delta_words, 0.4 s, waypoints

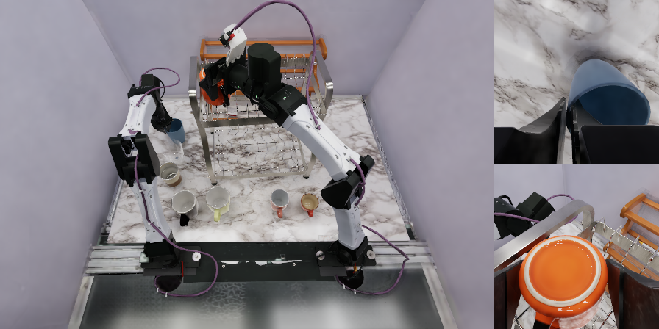R -94 437 543, -75 7 66, 66 -1 75, 85. L -343 761 603, -18 93 33, 85 -2 52, 8. Camera 855, 0 87 49, 100 0 0

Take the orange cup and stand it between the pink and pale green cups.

R right 0 tipaway 0 close 40 L open 28
